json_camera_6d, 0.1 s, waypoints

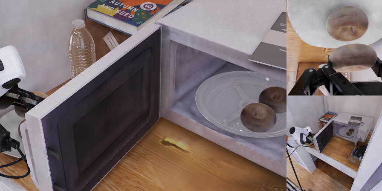R -237 17 965, 30 21 93, -90 -26 35, 65. Camera 641, 0 -82 -57
{"arm": {"position": [-0.237, 0.017, 0.965], "rotation": [-0.317, 0.942, -0.111, -0.900, -0.262, 0.348], "gripper": 0.065}}

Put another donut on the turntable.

{"arm": {"position": [-0.238, 0.014, 0.954], "rotation": [-0.309, 0.942, -0.127, -0.901, -0.247, 0.357], "gripper": 0.024}}
